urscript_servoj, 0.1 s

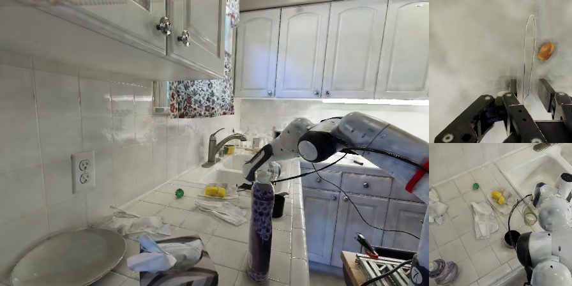R joints -37 63 -21 -75 27 133 53, 438 -589 13, 0 -1 -100, 87 -50 0, 26. Camera 449 572 575, 20 -97 -16, -98 -21 3
servoj([-0.6518, 1.0957, -0.3713, -1.3030, 0.4741, 2.3294, 0.9184])
rq_move(176)

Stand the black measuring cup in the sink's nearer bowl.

servoj([-0.6372, 1.0423, -0.3901, -1.3305, 0.4607, 2.2932, 0.9247])
